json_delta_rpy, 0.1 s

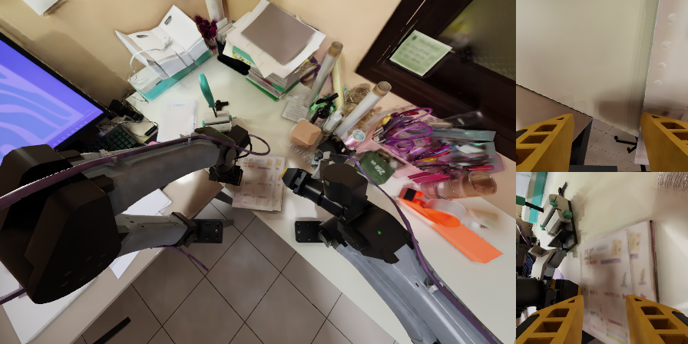R 177 -100 119, 60 51 -62, -10 -71 -69, 32. L 185 117 28, -8 11 -99, -17 -98 -9, 55. Camera 51 -2 561, 29 0 -96, 0 -100 0

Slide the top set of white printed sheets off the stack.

{"right": {"grip": 0.33}, "left": {"position": {"x": 0.9, "y": -0.5, "z": 0.6}, "grip": 0.59}}
